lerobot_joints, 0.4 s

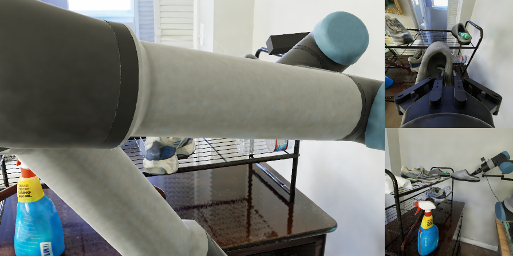R joints -250 -124 136 -131 -40 -58, 408 -186 358, 82 -4 -57, -1 -100 6, 20. Camera -365 162 588, 92 -21 -32, -22 -98 0
{"j1.pos": -250.5, "j2.pos": -123.6, "j3.pos": 135.9, "j4.pos": -131.1, "j5.pos": -40.2, "j6.pos": -58.3, "grip.pos": 24}

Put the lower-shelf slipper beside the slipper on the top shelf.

{"j1.pos": -236.4, "j2.pos": -106.7, "j3.pos": 121.3, "j4.pos": -139.3, "j5.pos": -50.4, "j6.pos": -44.8, "grip.pos": 0}
